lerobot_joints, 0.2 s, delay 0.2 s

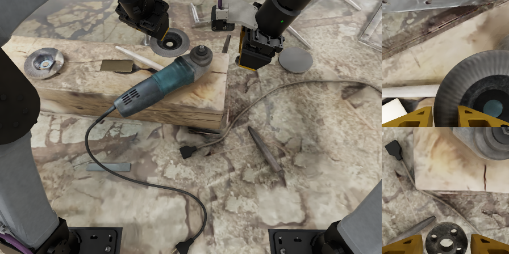R joints 16 112 103 -74 -17 -66, 368 -100 275, 3 32 -95, 99 -11 -1, 30. L joints -19 122 114 -64 3 11, 452 93 264, 27 -15 -95, -51 -86 -1, 14. Camera 42 0 638, 41 2 -91, 1 -100 -2
{"right_j1.pos": 16.5, "right_j2.pos": 112.4, "right_j3.pos": 103.1, "right_j4.pos": -74.0, "right_j5.pos": -17.2, "right_j6.pos": -66.2, "right_grip.pos": 32, "left_j1.pos": -19.4, "left_j2.pos": 121.8, "left_j3.pos": 113.9, "left_j4.pos": -64.4, "left_j5.pos": 3.1, "left_j6.pos": 10.8, "left_grip.pos": 15}

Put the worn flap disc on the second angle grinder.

{"right_j1.pos": 21.8, "right_j2.pos": 125.7, "right_j3.pos": 123.1, "right_j4.pos": -76.6, "right_j5.pos": -16.4, "right_j6.pos": -59.8, "right_grip.pos": 0, "left_j1.pos": -9.6, "left_j2.pos": 114.4, "left_j3.pos": 105.1, "left_j4.pos": -60.9, "left_j5.pos": 8.3, "left_j6.pos": 21.6, "left_grip.pos": 0}
